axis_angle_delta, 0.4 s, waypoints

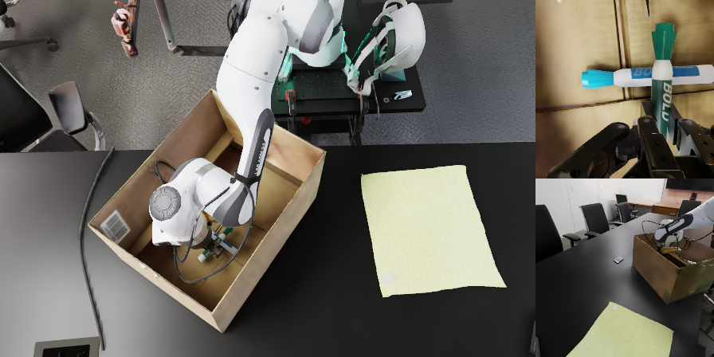R 635 -326 42, -6 13 -99, 65 76 6, 16. Camera 1000 -174 1149, -46 0 -89, 2 100 -1

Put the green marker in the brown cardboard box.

position: 1.3 -0.3 -0.5; rotation: -0.01 -0.95 0.32 1.2; gripper: 0.0
